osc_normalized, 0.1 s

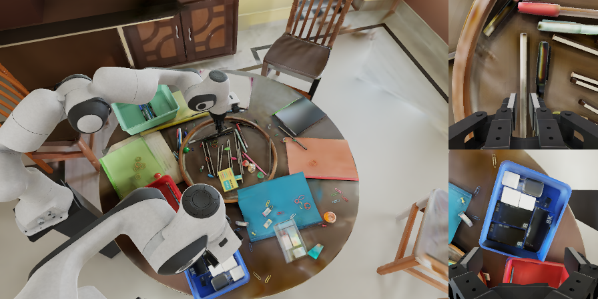R 332 -305 317, 0 0 -100, -100 -2 0, 85. L 731 110 58, -1 1 -100, -31 -95 0, 15. Camera 242 -466 1122, 35 38 -86, 74 -67 0

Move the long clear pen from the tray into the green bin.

[0.000, 0.000, 0.000, 0.000, 0.000, 0.000, -1.00, 0.001, -0.002, -0.012, 0.000, 0.000, 0.000, 0.66]
